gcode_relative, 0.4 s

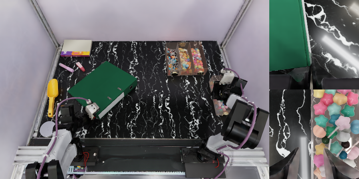R 330 -425 56, 74 -1 -67, -1 -100 0, 32. L 182 227 27, 52 -64 -57, -77 -64 1, 2. Camera -176 9 949, 51 2 -86, 1 -100 -2

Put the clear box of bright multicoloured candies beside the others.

T1 G91 G1 X-0.4 Y-0.1 Z0.1 A0.0 B0.0 C0.0 S31.7
T2 G91 G1 X0.0 Y0.0 Z0.0 A0.0 B0.0 C0.0 S0.0
